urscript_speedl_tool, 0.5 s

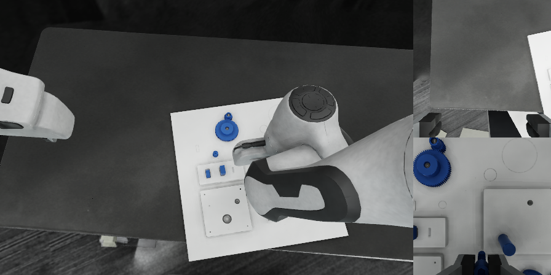R 156 713 217, 0 100 0, 99 0 15, 11. L -298 482 188, -1 100 1, 100 1 -6, 78. Camera 807, 0 94 35, 100 0 0

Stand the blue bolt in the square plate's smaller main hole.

speedl(in_tool([-0.064, -0.082, 0.024, 0.00, 0.00, 0.00]), a=5) # right
rq_move(255) # right
speedl(in_tool([0.000, 0.000, 0.000, 0.00, 0.00, 0.00]), a=5) # left
rq_move(0) # left
